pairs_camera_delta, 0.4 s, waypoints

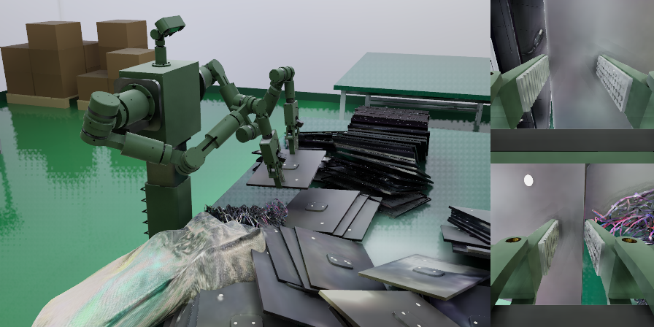R 135 71 1943, 25 78 57, -30 62 -73, 29. L 218 -61 2245, 10 96 26, -34 28 -90, 54. Camera 871, 0 -94 -34

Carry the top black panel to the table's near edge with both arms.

R: position x=-20 y=+4 z=+12 rotation rx=+0.1 ry=-0.5 rz=+1.4 grip=-2 | L: position x=-20 y=+12 z=+10 rotation rx=-0.2 ry=+0.3 rz=+0.2 grip=-2
